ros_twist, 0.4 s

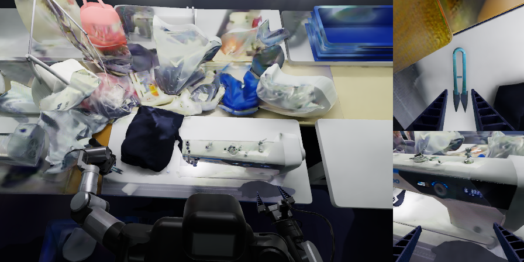R 240 -311 221, 92 27 -29, 28 -96 0, 103. L 370 527 35, 4 10 -99, 93 -36 0, 36. Camera 61 6 1283, 41 3 -91, 3 -100 -2

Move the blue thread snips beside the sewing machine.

right_twist: {linear: {x: 0.000, y: 0.000, z: 0.000}, angular: {x: 0.00, y: 0.00, z: 0.00}}
right_gripper: {position: 0.103}
left_twist: {linear: {x: 0.010, y: 0.021, z: -0.005}, angular: {x: 0.04, y: -0.01, z: 0.00}}
left_gripper: {position: 0.037}
